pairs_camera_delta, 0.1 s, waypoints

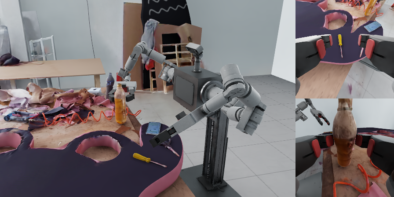R -198 6 1881, -7 44 -89, -100 0 8, 54. L 68 182 1234, -55 47 69, 67 -26 70, 106. Base. Head 0 35. Camera 831, 0 -94 -34

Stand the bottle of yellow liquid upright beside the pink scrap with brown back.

R: position x=+2 y=+9 z=+3 grip=-10 | L: position x=+0 y=+0 z=+0 rotation rx=-0.5 ry=-0.4 rz=+0.1 | base forward=+0 left=+0 turn_left=+0.0 | head pan=+0.0 tilt=-0.3
